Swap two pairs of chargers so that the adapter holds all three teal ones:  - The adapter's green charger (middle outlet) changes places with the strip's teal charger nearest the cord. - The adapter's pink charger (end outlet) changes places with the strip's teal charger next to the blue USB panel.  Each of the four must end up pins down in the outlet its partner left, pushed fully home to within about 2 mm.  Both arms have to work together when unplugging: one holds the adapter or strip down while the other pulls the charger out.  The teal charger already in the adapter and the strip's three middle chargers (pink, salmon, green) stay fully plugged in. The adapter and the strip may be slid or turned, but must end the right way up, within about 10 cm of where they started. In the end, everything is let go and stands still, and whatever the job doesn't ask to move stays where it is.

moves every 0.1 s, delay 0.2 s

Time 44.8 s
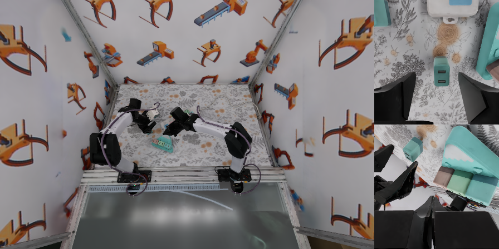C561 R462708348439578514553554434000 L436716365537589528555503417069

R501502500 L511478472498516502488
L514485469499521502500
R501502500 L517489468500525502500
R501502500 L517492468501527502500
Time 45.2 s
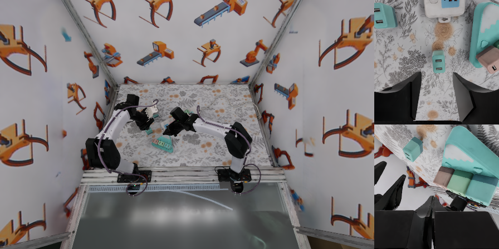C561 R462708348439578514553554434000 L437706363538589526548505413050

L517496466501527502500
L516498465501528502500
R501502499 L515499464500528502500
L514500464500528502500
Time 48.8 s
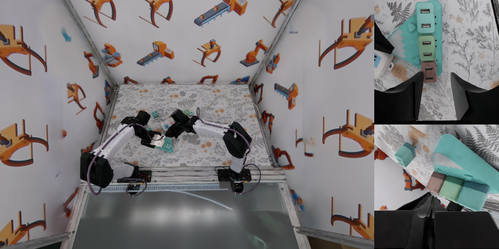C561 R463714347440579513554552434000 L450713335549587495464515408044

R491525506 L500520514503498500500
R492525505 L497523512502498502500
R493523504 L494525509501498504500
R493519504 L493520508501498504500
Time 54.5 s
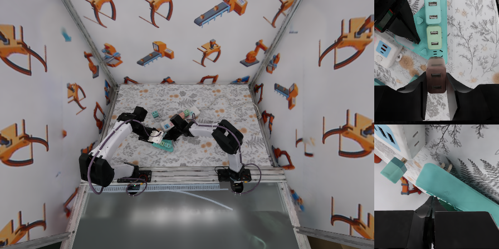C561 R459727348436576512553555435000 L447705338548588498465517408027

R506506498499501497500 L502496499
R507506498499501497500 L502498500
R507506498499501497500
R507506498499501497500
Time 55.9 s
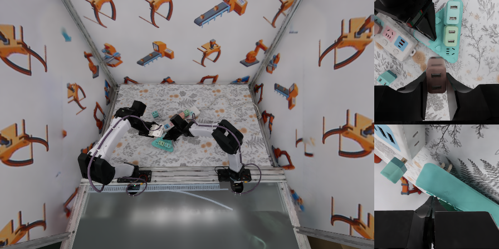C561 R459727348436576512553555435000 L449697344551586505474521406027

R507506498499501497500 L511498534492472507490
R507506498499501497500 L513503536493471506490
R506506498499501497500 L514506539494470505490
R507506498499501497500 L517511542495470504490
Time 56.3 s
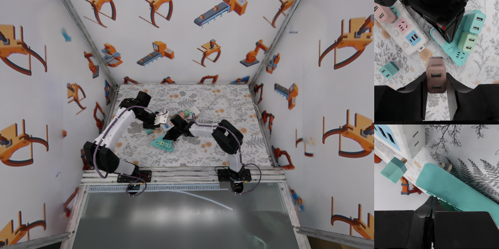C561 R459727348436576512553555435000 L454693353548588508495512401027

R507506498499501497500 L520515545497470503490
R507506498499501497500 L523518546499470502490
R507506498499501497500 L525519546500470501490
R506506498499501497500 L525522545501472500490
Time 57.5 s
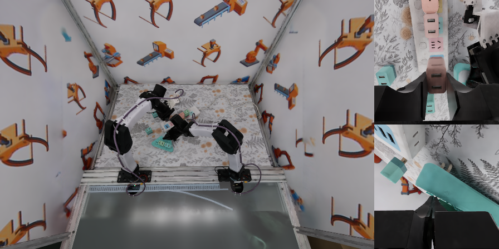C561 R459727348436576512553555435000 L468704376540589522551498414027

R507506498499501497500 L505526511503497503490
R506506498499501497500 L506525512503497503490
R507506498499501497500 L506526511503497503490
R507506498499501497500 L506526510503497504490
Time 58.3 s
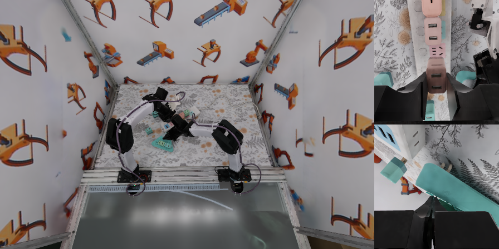C561 R459727348436576512553555435000 L469710377540589523552498415027

R507506498499501497500 L502518507502497504490
R507506498499501497500 L502516506502498503490
R506506498499501497500 L501509506502498502490
R507506498499501497500 L501501507
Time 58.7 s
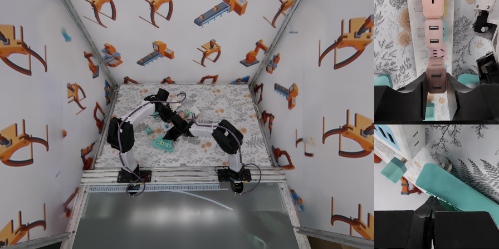C561 R459727348436576512553555435000 L470713377539589523553499415027

R507506498499501497500 L502498505
R507506498499501497500 L501497503
R506506498499501497500 L501498501
R506506498499501497500 L501498500
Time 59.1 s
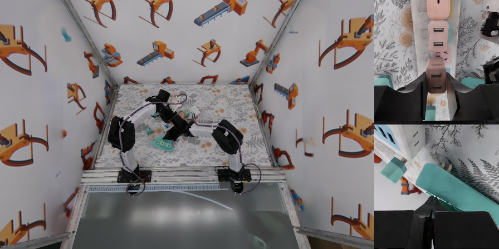C561 R459727348436576512553555435000 L470716379536590525554502416027

R507506498499501497500 L501498500
R507506498499501497500 L501498500
R507506498499501497500 L501498500
R507506498499501497500 L501498500
R507506498499501497500 L501498500
R506506498499501497500 L501498500
R506506498499501497500
R507506498499501497500
R507506498499501497500
R507506498499501497500
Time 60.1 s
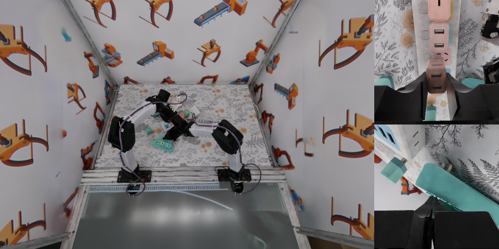C561 R459727348436576512553555435000 L470715379536589526554502416027

R506506498499501497500 L502502499499501499490
R507506498499501497500 L504504499498501498490
R507506498499501497500 L505505499498501497490
R507506498499501497500 L506505499498501496490
R506506498499501497500 L507504499498501496490
R506506498499501497500 L507504500499501496490
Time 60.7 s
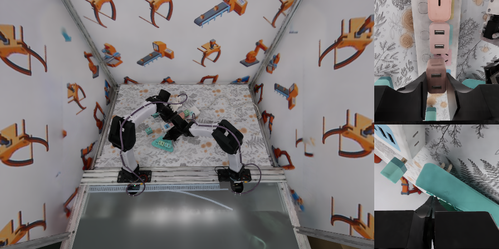C561 R459727348436576512553555435000 L470716379536590525554502416027

R507506498499501497500 L506503500499500496490
R507506498499501497500 L506502500500500496490
R507506498499501497500 L506501500500500496490
R506506498499501497500 L505501500500501496490
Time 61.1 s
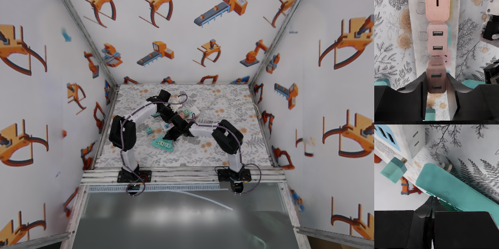C561 R459727348436576512553555435000 L471717379537590524554500416027

R507506498499501497500 L505502500500501496490
R507506498499501497500 L504502500500501497490
R507506498499501497500 L503502499
R507506498499501497500 L501503498
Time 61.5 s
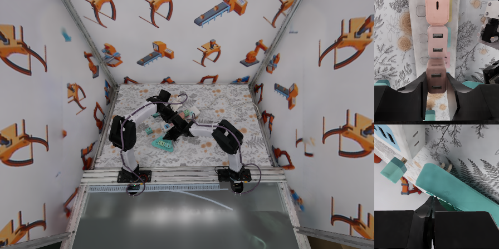C561 R459727348436576512553555435000 L471717379538589524554500416027

R507506498499501497500 L500503497
R506506498499501497500 L499503497
R506506498499501497500
R507506498499501497500
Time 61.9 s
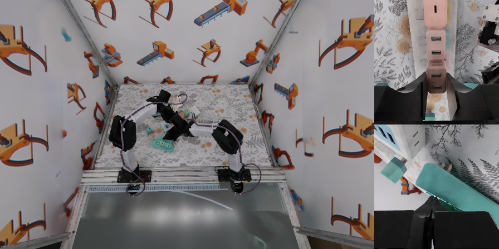C561 R459727348436576512553555435000 L472717379540589524554499416027

R507506498499501497500
R507506498499501497500
R506506498499501497500
R507506498499501497500 L499501499
R507506498499501497500 L499503499499500500490
R507506498499501497500 L499504499498500501490
R506506498499501497500 L499506499
R507506498499501497500 L498507499
R507506498499501497500 L498509499497499501490
R507506498499501497500 L499511499497500501490
R506506498499501497500 L499512499497500501490
R506506498499501497500 L499512499497500501490
R507506498499501497500 L499512499497500502490
R507506498499501497500 L498509499497499502490
R507506498499501497500 L497505499
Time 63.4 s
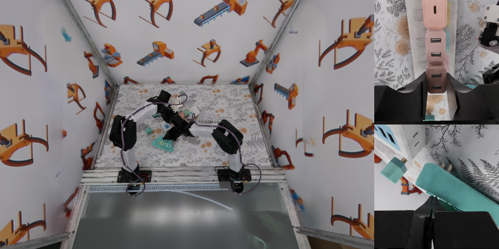C561 R459727348436576512553555435000 L472719379540588523553498415027

R507506498499501497500 L497503499
R506506498499501497500 L498503499
R506506498499501497500 L498503498
R506506498499501497500 L498503498
R507506498499501497500 L498502499
R507506498499501497500 L498502499
R507506498499501497500 L498502499
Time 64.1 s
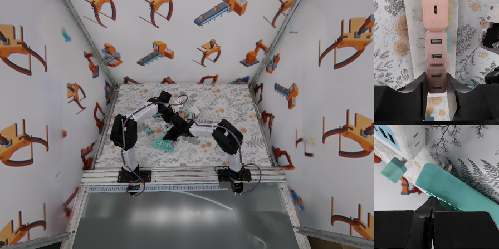C561 R459727348436576512553555435000 L473720379540589523554498416027

R507506498499501497500 L498502499
R506506498499501497500 L498502499
R507506498499501497500 L498502499
R507506498499501497500 L498502499
R507506498499501497500 L499502499
R506506498499501497500 L499502499
R506506498499501497500 L499501499
R507506498499501497500 L498501499
R507506498499501497500 L497504498501500502490
R507506498499501497500 L496507497503500504490
R507506498499501497500 L494511494501500505490
R507506498499501497500 L492516491499500506490
R506506498499501497500 L488524484495500508490
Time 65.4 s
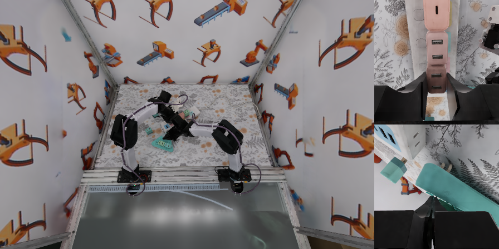C561 R459727348436576512553555435000 L473720380540589523554497416027

R506506498499501497500 L484532479492500510490
R507506498499501497500 L479539472488500513490
R507506498499501497500 L474546465484500515490
R507506498499501497500 L475546465484500515490
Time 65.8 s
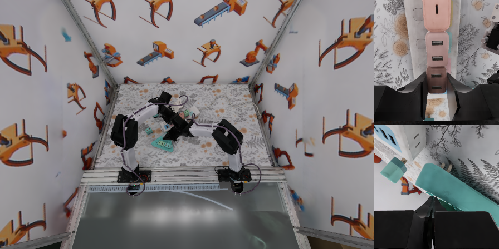C561 R459727348436576512553555435000 L472721379539589523554498416027

R507506498499501497500 L476543467485500515490
R507506498499501497500 L482531477490500511490
R506506498499501497500 L489519486495500508490
R506506498499501497500 L494509494500500504490
R507506498499501497500 L499500501504500501490
R507506498499501497500 L499501501504500501490
R507506498499501497500 L499501500503500501490
R506506498499501497500 L498502499503500502490
R507506498499501497500 L498502499503500502490
R507506498499501497500 L498502499503500502490
R506506498499501497500 L498502499503500502490
R506506498499501497500 L498502499503500502490
R507506498499501497500 L498502499503500502490
R507506498499501497500 L498502499503500502490
R507506498499501497500 L498502499503500502490
R507506498499501497500 L498502499503500502490
R507506498499501497500 L498502499503500502490
R507506498499501497500 L498502499503500502490
R506506498499501497500 L493515493499500505490
R506506498499501497500 L488528486495500508490
R507506498499501497500 L486534483493500510490
R507506498499501497500 L482544478490500512490
R507506498499501497500 L478554473488500515490
R506506498499501497500 L478553474488500514490
R506506498499501497500 L479551475488500514490
R507506498499501497500 L485536482493500511490
R507506498499501497500 L490522490497500507490
R507506498499501497500 L495512496501500504490
R507506498499501497500 L500501502504500501490
R507506498499501497500 L499503500503500501490
R507506498499501497500 L498504499503500502490
R506506498499501497500 L499504499503500502490
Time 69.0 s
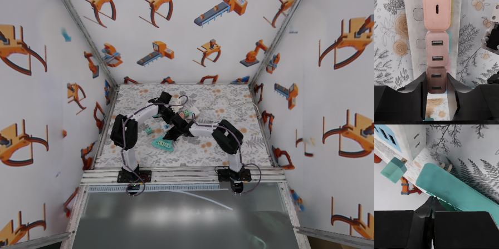C561 R459727348436576512553555435000 L472721379539589524555498416027

R506506498499501497500 L498504499503500502490
R506506498499501497500 L499504499503500502490
R507506498499501497500 L498504499503501502490
R507506498499501497500 L498504499503501502490
R507506498499501497500 L498504499503501502490
R507506498499501497500 L498504499503501502490
R507506498499501497500 L498504499503501502490
R506506498499501497500 L499504499503501502490
R506506498499501497500 L499504499503501502490
R507506498499501497500 L498504499503501502490
R507506498499501497500 L498504499503501502517
R507506498499501497500 L498504499503501502517
R507506498499501497500 L499504499503501502516
R506506498499501497500 L503496503505501499500
R506506498499501497500 L506490507506501498500
R507506498499501497500 L506490507505501497500
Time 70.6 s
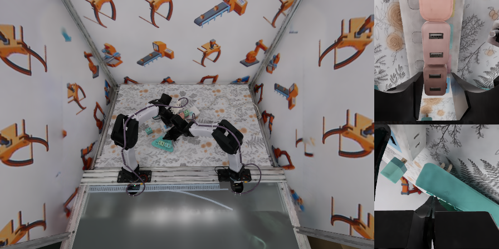C561 R459727348436576512553555435000 L470725377535591521555499417043

R507506498499501497500 L505490506505501497500
R507506498499501497500 L504485506504501497500
R507506498499501497500 L503480505503501498500
R507506498499501497500 L503468505503501498500
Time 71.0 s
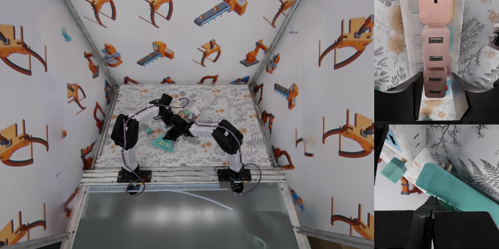C561 R459727348436576512553555435000 L471725378535591523555500417043

R507506498499501497500 L503456506503501498500
R506506498499501497500 L499440503504502498500
R506506498499501497500 L494431498504503498500
R507506498499501497500 L480433487502508500506
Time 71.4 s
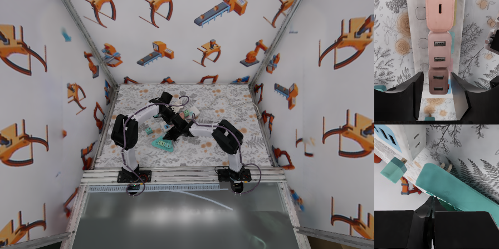C561 R459727348436576512553555435000 L472722380536590525555501417043

R507506498499501497500 L468441480501512501506
R507506498499501497500 L458458472499516503500
R506506498499501497500 L454472468497519502500
R507506498499501497500 L460480469497519501500
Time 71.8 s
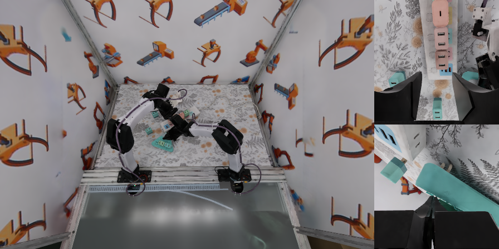C561 R459727348436576512553555435000 L469702380538588529549508413049

R507506498499501497500 L465485463497522500500
R507506498499501497500 L466488458497524499500
R507506498499501497500 L472489460497522498500
R506506498499501497500 L482491456498523496500
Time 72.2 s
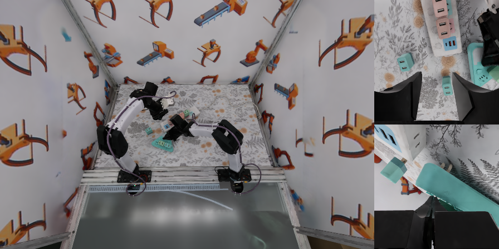C561 R459727348436576512553555435000 L456696374539589525534511407049

R507506498499501497500 L493495450499526495500
R506506498499501497500 L505502444499527495500
R507506498499501497500 L513504445500525494500
R507506498499501497500 L516504453500521494500
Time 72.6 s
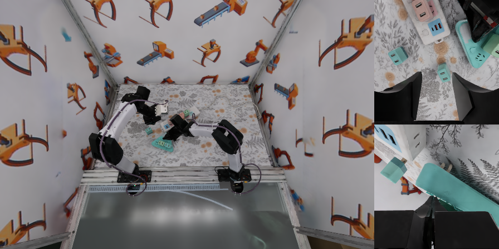C561 R459727348436576512553555435000 L450695366542589519516513402049

R507506498499501497500 L520506454500521494500
R507506498499501497500 L521507457501520493500
R506506498499501497500 L520508459501519493500
R506506498499501497500 L516502473501513493500
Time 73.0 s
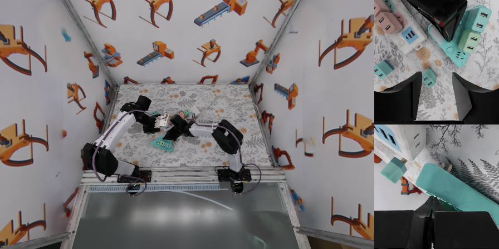C561 R459727348436576512553555435000 L452699350547588509492514401049

R507506498499501497500 L514502481502510493500
R507506498499501497500 L513504484502509493500
R507506498499501497500 L512507482501509494500
R506506498499501497500 L511504484501509494500
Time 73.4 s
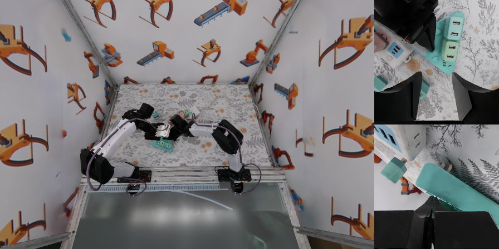C561 R459727348436576512553555435000 L455703341549587504480516403049

R506506498499501497500 L511501487501507494500
R507506498499501497500 L509498490500505494500
R507506498499501497500 L509499492500504494500
R507506498499501497500 L508500493499504494500
